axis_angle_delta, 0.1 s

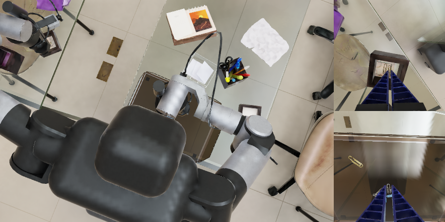R 221 -38 20, 0 0 -100, 3 -100 0, 14. L 282 494 37, 13 -10 -99, -57 -82 1, 7. Camera 109 -67 1408, 7 3 -100, 36 -93 -1

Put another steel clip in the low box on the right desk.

right position: -0.1 0.0 -0.3; rotation: 0.16 0.64 0.75 0.2; gripper: 1.4
left position: 0.0 0.1 0.0; rotation: 0.83 0.19 -0.53 0.2; gripper: 0.5
